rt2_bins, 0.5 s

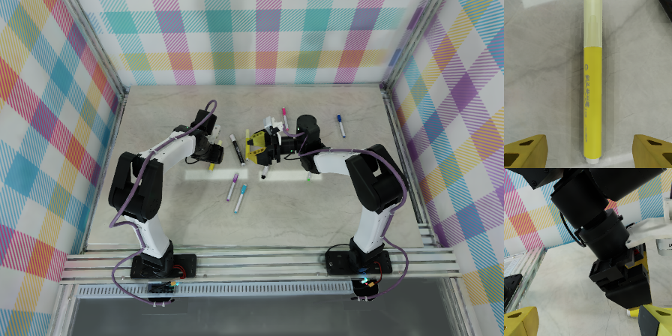R 318 26 190, -3 100 -7, 96 1 -28, 57. L 372 172 65, 33 -9 -94, -25 -97 0, 48. Camera -188 32 982, 48 -1 -88, -2 -100 0

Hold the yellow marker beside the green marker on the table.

0 127 128 128 128 128 128 102 134 127 104 128 128 128 124
